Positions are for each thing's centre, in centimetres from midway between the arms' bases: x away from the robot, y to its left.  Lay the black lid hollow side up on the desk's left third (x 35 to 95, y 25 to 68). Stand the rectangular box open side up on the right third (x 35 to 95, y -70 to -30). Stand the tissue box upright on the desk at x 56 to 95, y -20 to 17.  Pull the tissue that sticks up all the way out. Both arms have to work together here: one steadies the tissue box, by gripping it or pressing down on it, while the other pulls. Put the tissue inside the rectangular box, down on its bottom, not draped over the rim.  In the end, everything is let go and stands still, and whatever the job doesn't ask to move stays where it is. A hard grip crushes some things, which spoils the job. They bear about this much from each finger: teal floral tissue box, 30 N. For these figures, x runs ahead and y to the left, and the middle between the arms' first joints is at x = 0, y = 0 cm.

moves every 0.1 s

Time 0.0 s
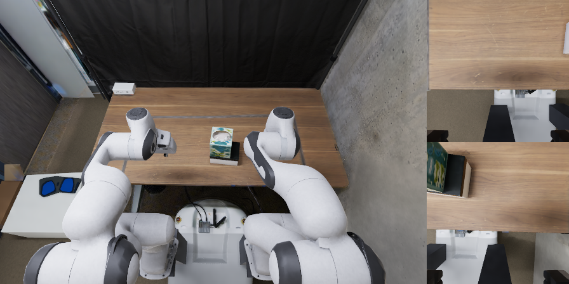C559 R555724364499600495600501500079e554634253 L431722366499600498600501497079e430635252

R498502513501497500500 L503502503498497500500
R497505526501493500500 L507505506496494500500
R494509540502489501496 L511508510494490500495
R493513549502486501500 L515512513491488499495
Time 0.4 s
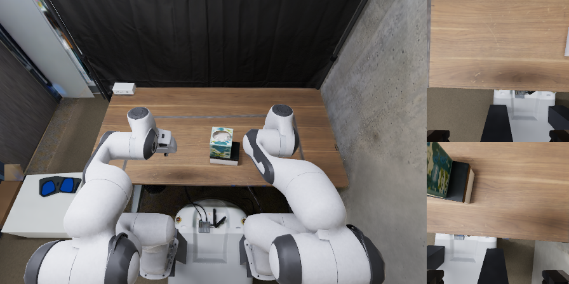C559 R554724370499600498600501505074e554633258 L432723367498600497600502502073e430634254

R494514547502486501500 L516513514490488499500
R493516549502483501496 L518515517488486498496
R493517550504481502500 L520516519486484497500
R494515541503484502500 L518513516487486497500
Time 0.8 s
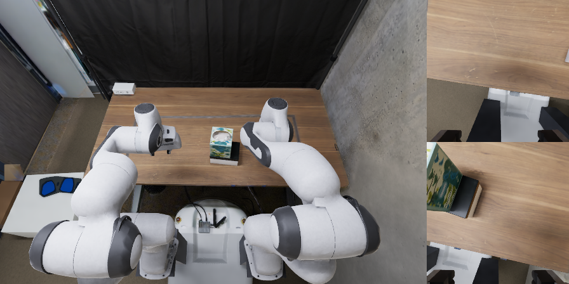C559 R552728383499600501598501521062e555629272 L437726370500599490599501514060e431631264

R494516540505482503496 L519514518486485497500
R492516540506479504495 L520515519485483496496
R491517540508477505487 L523516520483481495487
R490518538509476506500 L524518521482480494487
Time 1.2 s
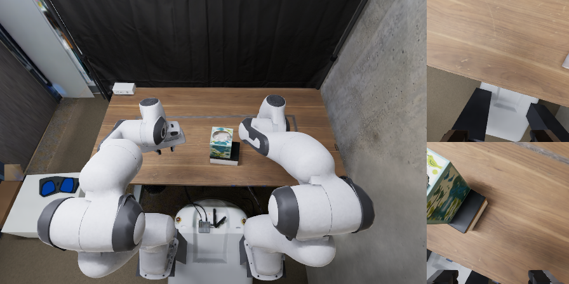C559 R550731394495600508591502540049e556628283 L442729374506598479596500529046e431629276

R490518534509476507485 L524519522482481494492
R490518531509475507500 L523519523483481494495
R491517527510476508486 L523518523483481493485
R491517524511476508500 L524517522483481492500
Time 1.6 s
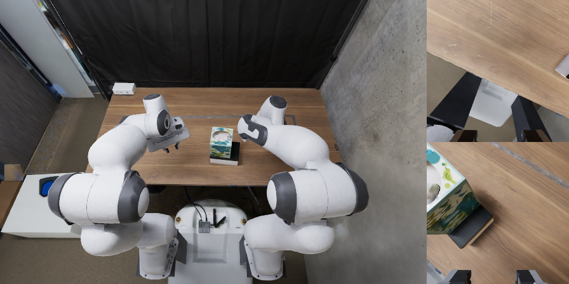C559 R547736402484598514579504561029e556628291 L448734380516594469589500546031e431628290

R491517520511477509487 L524517522483481491486
R491517518511477509500 L523517522484481491493
R491517515510477510488 L522517522484482490487
R492517514511478511500 L522516522484482489500
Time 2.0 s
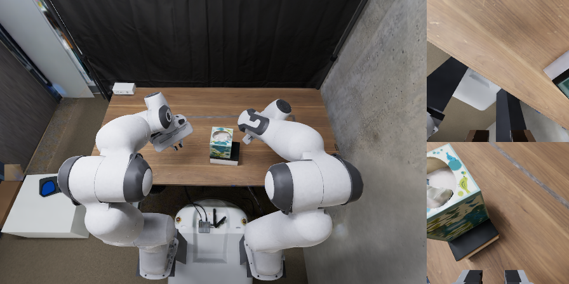C559 R544740406470593519562504578013e556629298 L454739385530587462579499561013e431630302

R492517512511478512491 L523516523485481488492
R492517509510479513500 L523516524485481488500
R490517506509479515500 L523517524485481487500
R489516504508480516500 L523517524485481486500
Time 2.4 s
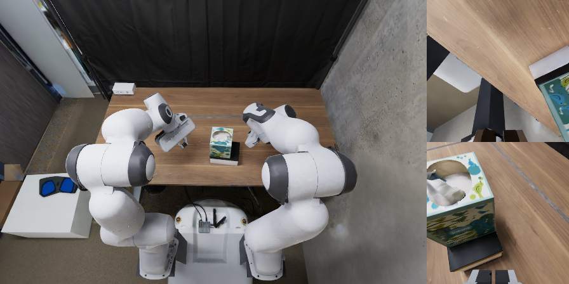C559 R541744407453586521545503589003e555630304 L461743390547579460567499575006e431633313

R489516503508481518496 L523517525486480485494
R489516501508482519500 L523518525486480484494
R491517500508484521500 L524518525487480483500
R492517499508486521500 L524518526488480482500
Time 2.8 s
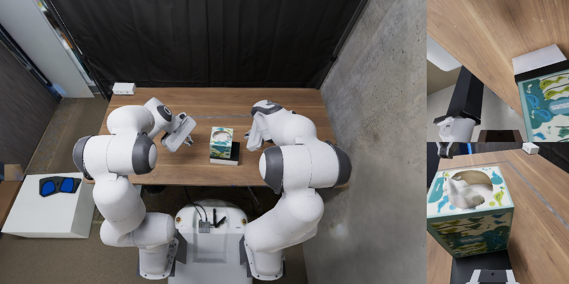C559 R537749406434574517528503596000e554632310 L468748396565566464550498587000e430637322

R493517498507489522500 L524517526489480482500
R492517497507490523500 L525517526490481481500
R492517496507492524500 L525517526491481481500
R492517495506493525500 L525517526493482480500
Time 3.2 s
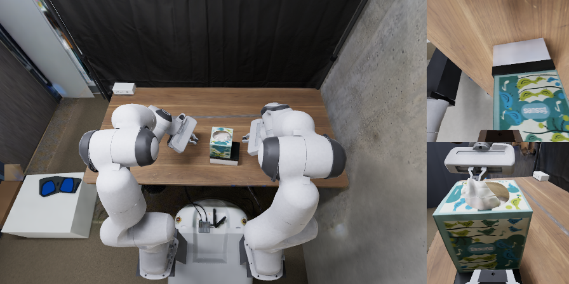C559 R533753403418556513518502598000e555635318 L475752402582552474531500595000e429641330

R496513498505496518500 L518513520495487485500
R494511500504497515500 L518512517497490487500
R490508502504498512500 L518509514498492489500
R487506502503498511500 L519507513499492490500
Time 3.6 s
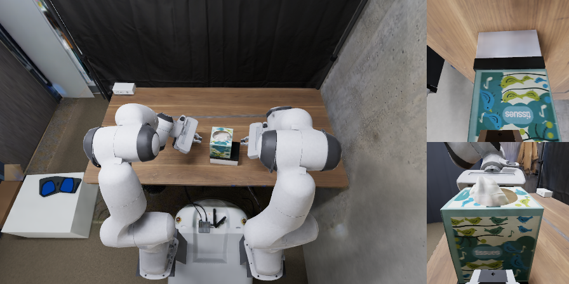C559 R531756402411543512514502599000e556639325 L480755406589541482519501598000e429645335

R489505502503499509500 L516506511500494492500
R491504502502499507500 L514506508500496494500
R492502502502500506500 L512506507501497495500
R492501503502500505500 L512505507501498496500
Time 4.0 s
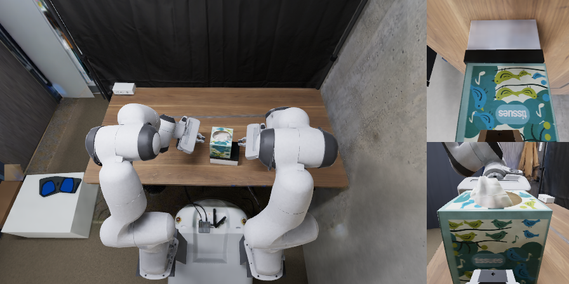C559 R528757402408538512513502599000e555640328 L483755407592537485516501599000e429646337

R492501503502500504500 L512506506501498497500
R491501502502500504500 L512506506501498497500
R492502502502500504500 L512506506501498497500
R494502502502500504500 L510507506501498498500
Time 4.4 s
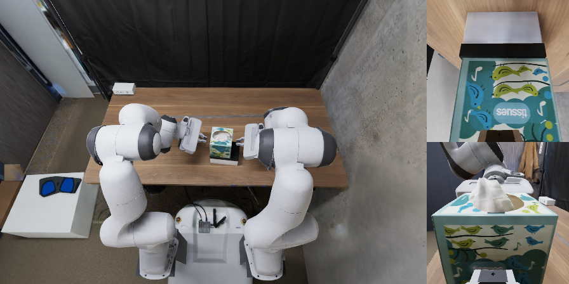C559 R525757402408537512513501599000e555641328 L486755407593535485515501599000e429646337

R497502502501500503500 L507507506
R499501502 L505507506
L504506506
L504506506
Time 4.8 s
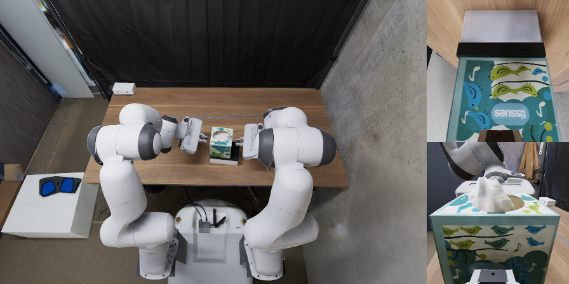C559 R525757403407536511513501599000e555641329 L487756407593535486515501599000e429646338

L504506505
L503505503
L502503502
hold
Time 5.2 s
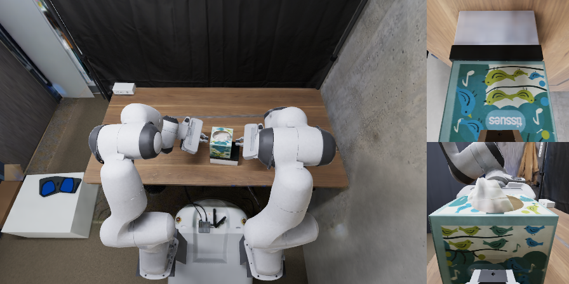C559 R525757403407535512513501599000e555641330 L488757408593534487514500599000e429648339

hold
L500498499
L500498499
L500498498
L500498498
L500498498
L499498499
L499498499
L499498499
L499498499
L499498499
L499499499
L499499498
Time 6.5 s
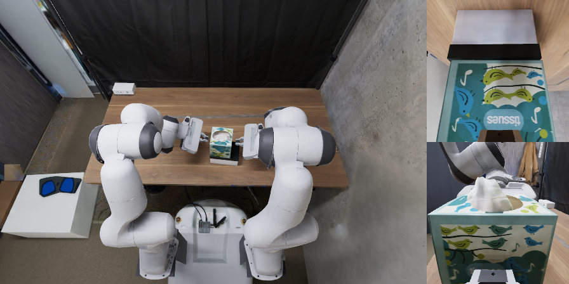C559 R525757403407534512513501599000e555642330 L488757409593534487514500599000e430648339

L499500498
L499500498
L499500498
hold
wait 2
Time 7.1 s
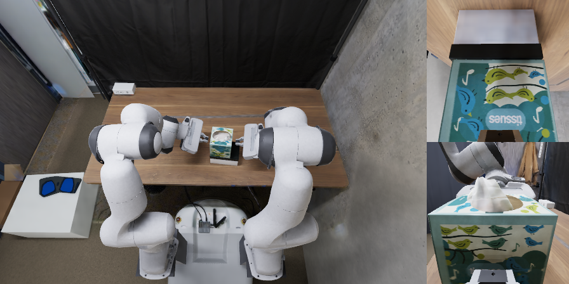C559 R525757403407534512513501599000e555642330 L488757408593534487514500599000e430647339

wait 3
R494499499 L505500499
R487499499500501500500 L511500498
R479499500 L518499496
R473499499500502499500 L525499495
R472501499 L527499495
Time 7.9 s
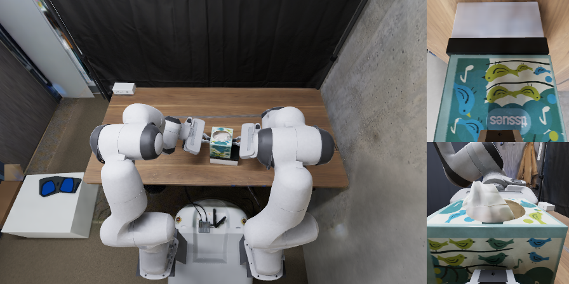C559 R520757404406532513514500599000e554642330 L491757407593534487514500599000e431647338

R474501499 L527499495
R477501498 L525499496
R474501498 L528499495
R474500497 L528498494499503499500
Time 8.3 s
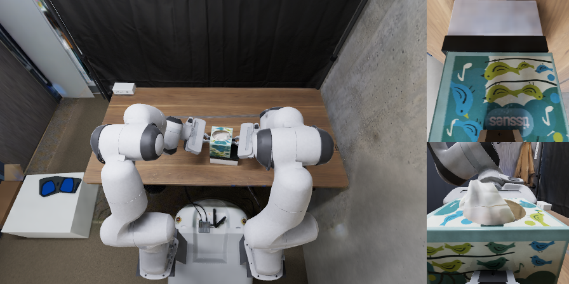C559 R519757405407533516516500599000e553641329 L492757408593536489512499599000e431647338

R474500496 L528498493499503498500
R474495495 L528493493499503498500
R474490495 L528488493499503498500
R474480495 L528478492499503498500
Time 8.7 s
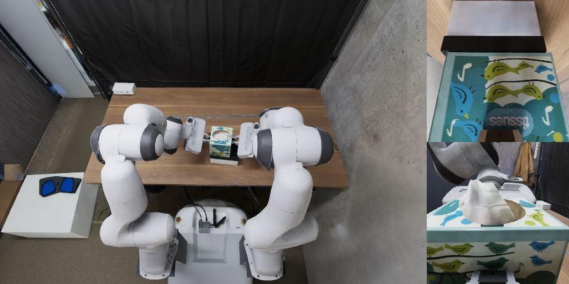C559 R519756405407534516517499599000e553641328 L492756408593536490511499599000e432646337

R474471494 L528469492498504498500
R475467494498497500500 L528465491498504498500
R475466492498497500500 L529464490498504497500
R475474490497496499500 L529473488497505497500
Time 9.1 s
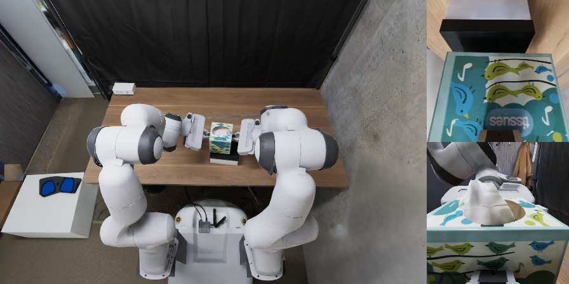C559 R519749407407533518518497598000e554638324 L492749410592537492510498599000e432643333

R475483489497496499500 L529482486497505497500
R475491489497496499500 L529489486497506496500
R474495489496496499500 L529493486497506496500
R474497490496496499500 L529494487497506496500
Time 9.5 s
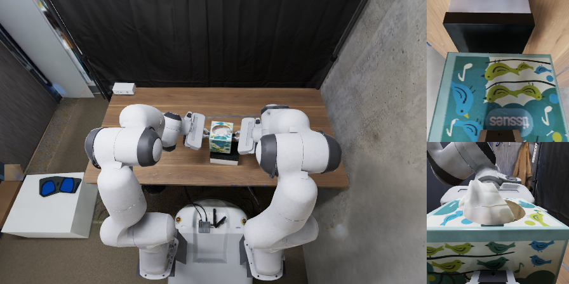C559 R519747406407533518518497598000e554637322 L492747409592537492510498600000e432642331

R474496491496496499500 L529494488497506496500
R474496492497496499500 L529493489497506496500
R474496492497496499500 L529493489497506496500
R474496492497496499500 L529493489497506496500
R475496505497494499500 L529493501497504496500
R475497518497492499500 L529494513497502496500
R475497533497490499500 L530494527497499496500
R476500544496488500500 L530496538497497496500
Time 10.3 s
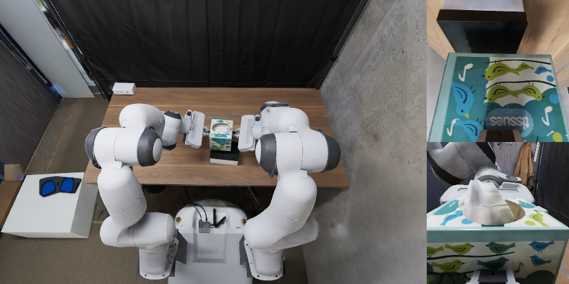C559 R519745411408535516516496599000e554638324 L492746413592538494507498600000e432642332

R475504544496488501500 L530500539497497496500
R476508546495487501500 L531503542497497496500
R477509547495487501500 L532505544497497496500
R477509546495487501500 L532504544498497495500
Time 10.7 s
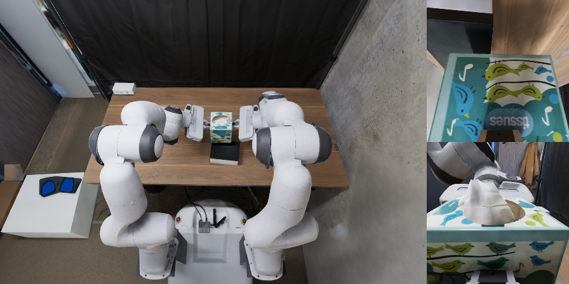C559 R519745424407536509509496600000e553644333 L492745424593538500500498600000e432646336

R478510547495487502500 L532505546498497495500
R477511548495487502500 L532506548498497496500
R477511543496488502500 L532506544498497496500
R477521540496488501500 L531515542498497496500
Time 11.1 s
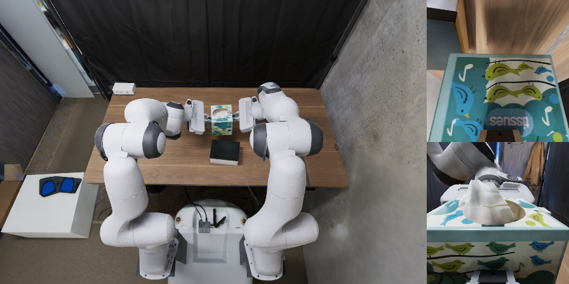C559 R520746437406535503502496600000e554653343 L493747435592538506494499600000e432651342

R477530536496489501500 L531524539498497496500
R476542526495490501500 L531537530498499496500
R476551517495492501500 L530546522499500496500
R476549509495493502500 L530544516499502495500
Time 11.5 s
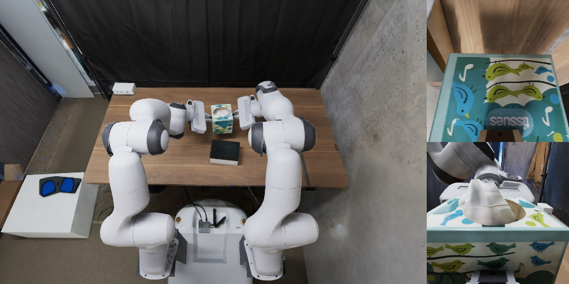C559 R520756445407536498497498600000e554663352 L493756442592538509490501599000e433658349

R476547503496494502500 L530543512500503495500
R476542501497494502500 L529539510501503495500
R476537500499494502500 L529534509502503495500
R476526499499495502500 L529523509503503496500
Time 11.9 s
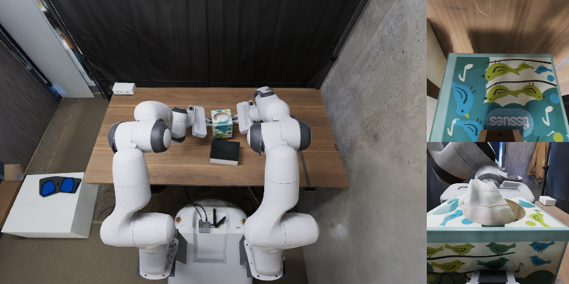C559 R521768445407536497496500600000e555671357 L493768442592538509490502599000e433665354

R475522499499495502500 L529519508503503496500
R475519499500495502500 L529516508503503496500
R475519499500495502500 L529515507502502496500
R475518498500496502500 L528515507502502496500
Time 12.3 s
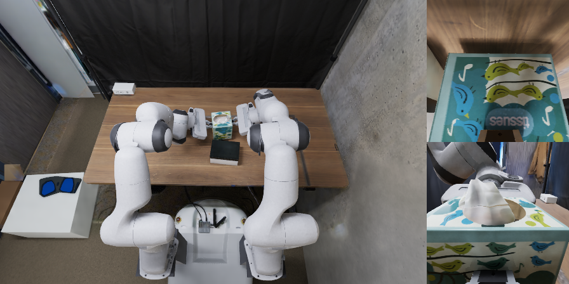C559 R521772446407536496496500600000e555675358 L493773443592538509490502599000e433668356

R475516498499496502500 L528512506502502496500
R475515498499496501500 L529511506502503496500
R475514498500496501500 L528510507502503496500
R475514498500496501500 L528510507502503496500
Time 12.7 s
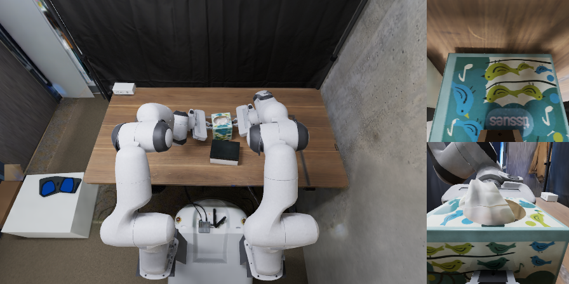C559 R521775446407535496495500600000e555677360 L493776443592538509490502599000e433670357

R475515497500496501500 L528511506502503496500
R475513497500496501500 L528509506502503496500
R475511497500496501500 L528506506502503496500
R475508498500497501500 L528504506502503496500
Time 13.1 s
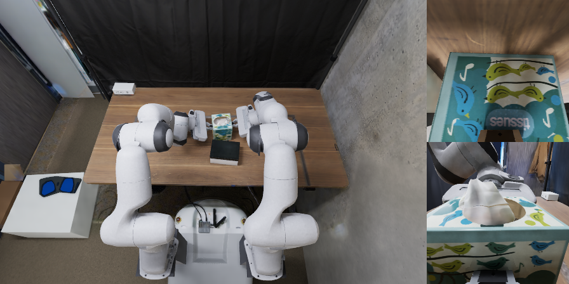C559 R521777446407535495495500600000e556678360 L493777443592537509490502599000e433672358

R475507497500497501500 L528504506502503496500
R475507497499497501500 L528504505502503496500
R474507497499497501500 L528504505502503496500
R474507497499497501500 L528504505502503496500
R474507497500497501500 L528504505502503496500
R480506498500497501500 L522503504502503496500
R486505498500497501500 L516503504502503496500
R496504498499497501500 L506502502502503496500
R506503499499497501500 L497501501502503496500
R516502492499497502500 L488500494502504495500
R526501485500499503500 L480500487502505494500
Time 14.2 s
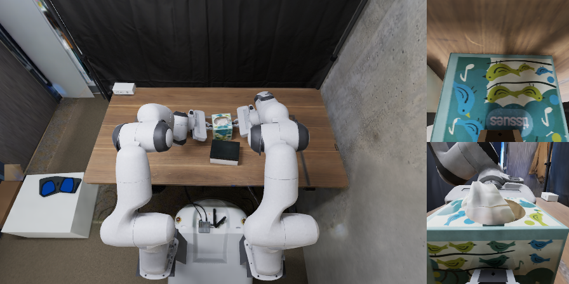C559 R523776446406534495495500600000e557678360 L492777443593536509490501600000e432672358

R531501474500500504500 L478500477502506494500
R533501463500502504500 L479500469501507493500
R526499460499502504500 L485499468501508494500
R521495454499503504500 L491497464501509494500
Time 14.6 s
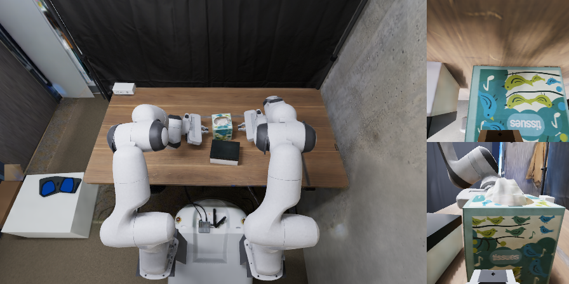C559 R533778439405530498498500600000e562676359 L486779437595532506493502600000e428671357

R518492450500503504500 L494496462502509494500
R515491451500504504500 L496496463502509494500
R513492448500505504500 L496496461502509494500
R511494446500506505500 L496496460501509493500
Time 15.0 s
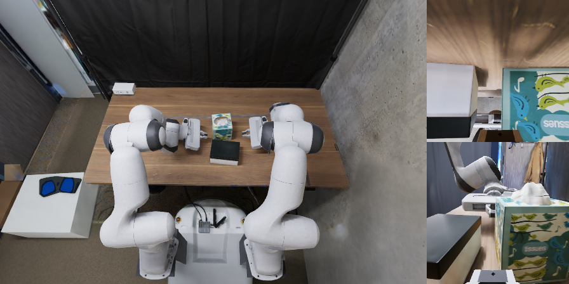C559 R538778427404527502502500600000e565670355 L485779427596528501499502600000e427668356

R509495449500506505500 L497496462501509493500
R504496447500506505500 L497496461501509493500
R501497449500506505500 L498496462502509493500
R498497453500506505500 L498495465502508493500
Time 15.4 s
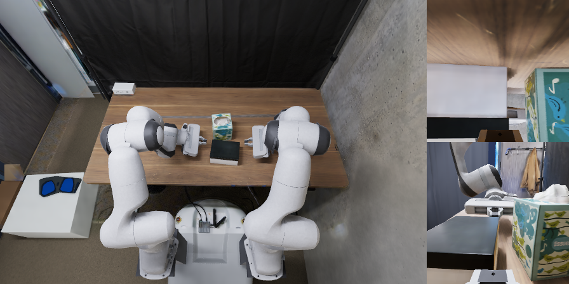C559 R539778414403522507507500600000e567665352 L485779418597524495505502600000e425667355

R497496465501505504500 L499494473502507494500
R494496472501504503500 L501494478501506495500
R492496477501503502500 L504494481501506495500
R490496479500503502500 L506495482502506495500
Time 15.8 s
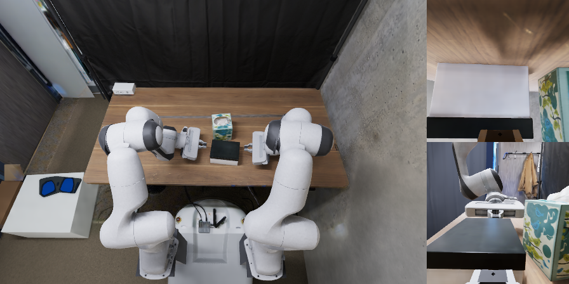C559 R538779406402519510510500599000e568663350 L485779412597522492508502600000e425666355

R491497481500503502500 L506495483502505495500
R493498485 L504496486502505495500
R493498489 L505495489501504496500
R492498492 L506495491501504496500
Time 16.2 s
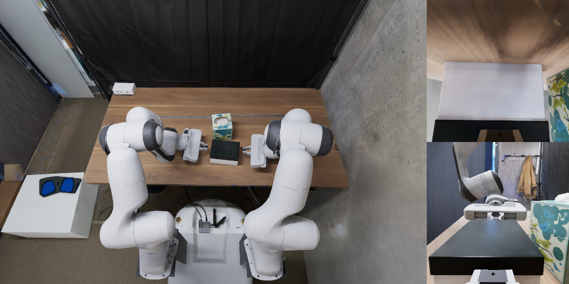C559 R536779403402517511512501599000e568662349 L487780409597520490509502600000e425666354

R490498494 L508495492502504496500
R489498495 L509496493502504496500
R491499495 L508496494502503497500
R494500496 L505497495501503497500
